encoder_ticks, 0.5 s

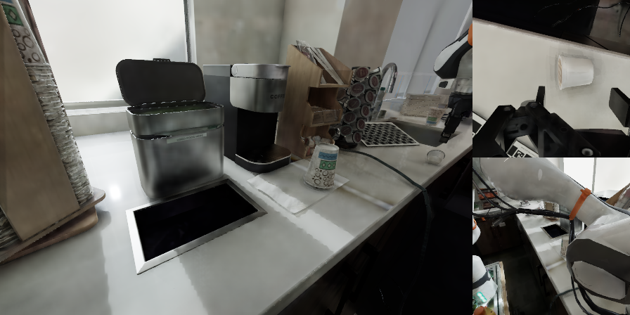R joints -24 26 -34 -104 15 131 -74, 378 -548 102, 2 -11 -99, -16 98 -11, 70. Camera 265 487 313, 74 -53 -42, -57 -82 3
1774,2343,1660,865,2221,3535,1207,70

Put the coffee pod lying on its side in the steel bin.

1759,2381,1683,835,2244,3610,1178,70
